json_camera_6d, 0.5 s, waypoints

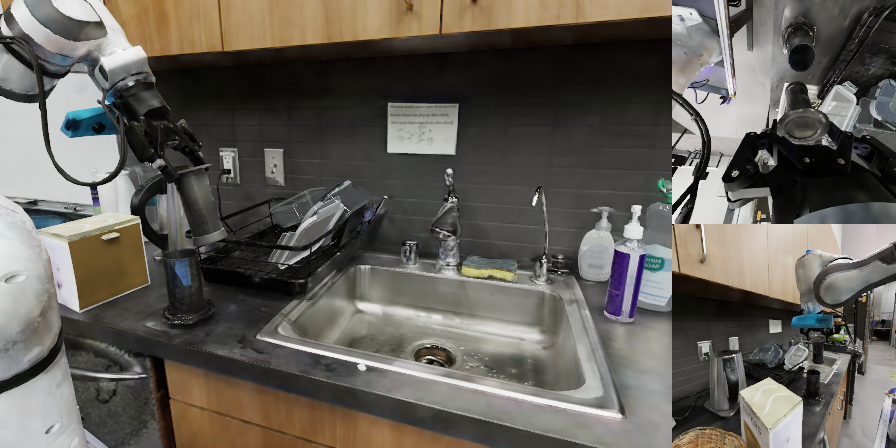R -248 -81 702, 54 84 9, 26 -26 93, 85. Camera 386, -2 -96 -27
{"arm": {"position": [-0.248, -0.081, 0.702], "rotation": [-0.800, 0.482, 0.357, 0.257, -0.264, 0.930], "gripper": 0.085}}

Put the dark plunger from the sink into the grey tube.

{"arm": {"position": [-0.284, -0.075, 0.720], "rotation": [-0.817, 0.448, 0.363, 0.272, -0.257, 0.927], "gripper": 0.044}}
